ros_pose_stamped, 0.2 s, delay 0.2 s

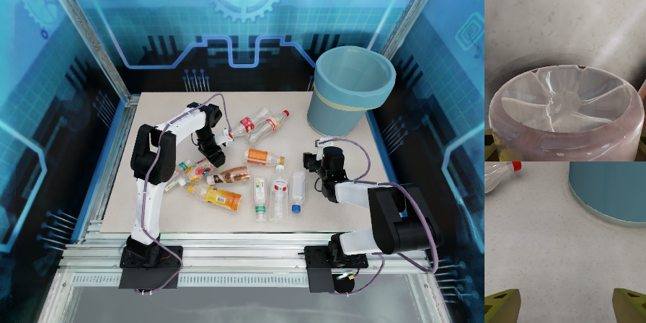R 363 -285 79, 85 -5 -52, 0 -100 9, 61. L 360 119 35, -21 -14 -97, -76 -60 25, 59. Camera -116 0 852, 50 0 -86, 0 -100 -1
right_pose: {position: {x: 0.3631, y: -0.2854, z: 0.0794}, orientation: {x: 0.873, y: 0.021, z: 0.486, w: 0.039}}
right_gripper: {position: 0.0608}
left_pose: {position: {x: 0.3600, y: 0.1189, z: 0.0345}, orientation: {x: 0.892, y: -0.433, z: -0.065, w: 0.110}}
left_gripper: {position: 0.0586}

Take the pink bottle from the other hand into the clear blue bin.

right_pose: {position: {x: 0.3585, y: -0.2790, z: 0.2162}, orientation: {x: 0.862, y: -0.099, z: 0.489, w: -0.093}}
right_gripper: {position: 0.0600}
left_pose: {position: {x: 0.4179, y: 0.0722, z: 0.0949}, orientation: {x: 0.934, y: -0.350, z: 0.063, w: 0.040}}
left_gripper: {position: 0.0178}
